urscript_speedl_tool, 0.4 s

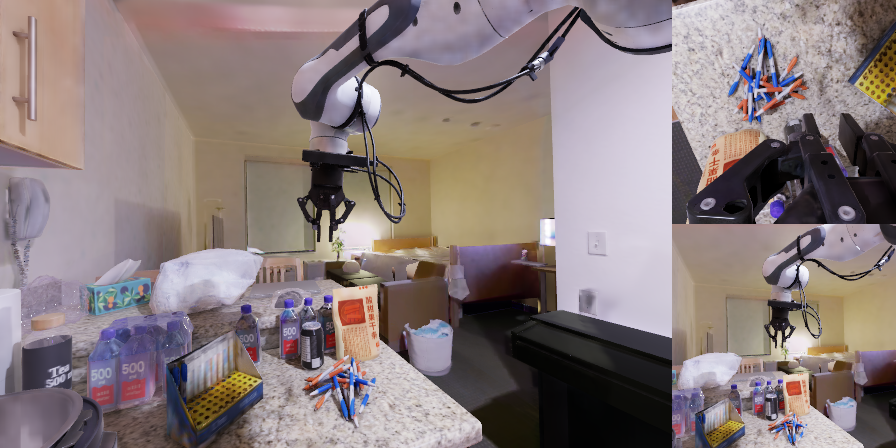R -27 23 578, -7 100 -2, -99 -7 -11, 23. Camera 417, 0 -1 100, 100 2 0

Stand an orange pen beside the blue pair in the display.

speedl(in_tool([-0.016, 0.008, 0.096, 0.32, 0.08, -0.60]), a=5)
rq_move(187)
